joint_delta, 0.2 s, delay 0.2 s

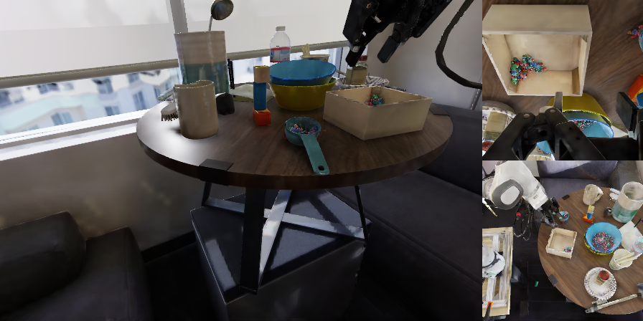R joints 19 -40 -1 -153 -31 135 58, 431 74 135, 48 -20 -85, 36 93 -2, 59. Camera 209 485 181, 73 -49 -47, -58 -81 -6

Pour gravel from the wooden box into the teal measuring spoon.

R526434504513540415461501
